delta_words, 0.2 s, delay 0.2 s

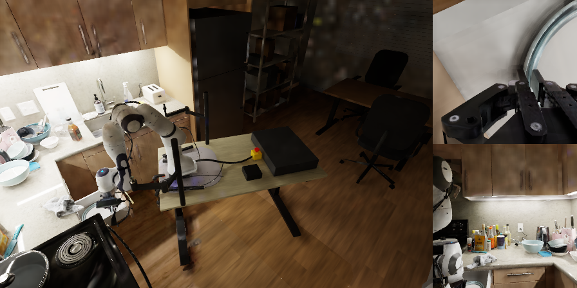R -696 1225 907, -11 99 -2, -94 -11 -32, 12. Camera 1117, 0 60 80, 100 0 0

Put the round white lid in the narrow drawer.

R left 8 up 6 near 7 tipnear 1 cw 1 open 18
